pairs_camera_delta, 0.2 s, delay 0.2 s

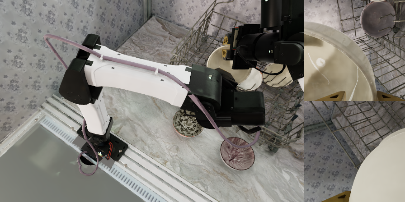R 201 -146 522, -20 -28 94, -1 96 28, 10. L 184 -60 546, 35 -50 79, -32 73 60, 24. Camera 706, 1 -53 -85

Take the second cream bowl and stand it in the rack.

R: position x=+12 y=-6 z=-9 rotation rx=+2.4 ry=+0.5 rz=-0.2 grip=-10 | L: position x=-13 y=+44 z=-25 rotation rx=-6.9 ry=-3.0 rz=+6.0 grip=+1
